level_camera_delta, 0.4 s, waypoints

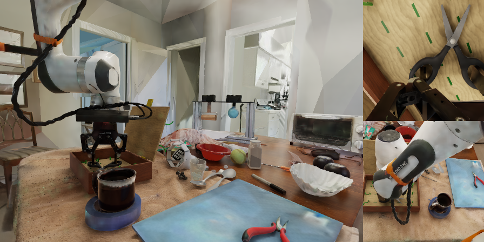R -246 198 601, -1 100 -1, -97 -1 -23, 60. Camera 233, 0 9 100, 100 -3 0

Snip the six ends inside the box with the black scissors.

R499496494498442499501
